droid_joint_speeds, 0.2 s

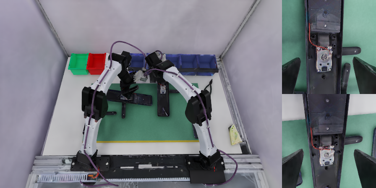R joints 32 132 124 -60 29 26, 466 -96 121, 53 -24 -81, -7 -97 24, 84. L joints -21 133 126 -85 27 62, 385 107 112, -18 -42 -89, -97 -8 24, 84. Camera -104 50 972, 48 -1 -88, -1 -100 1

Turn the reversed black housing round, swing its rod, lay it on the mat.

[0.00, 0.00, 0.00, 0.00, 0.00, 0.00, 0.00, 0.00, 0.02, 0.01, 0.01, 0.00, 0.02, 0.00]
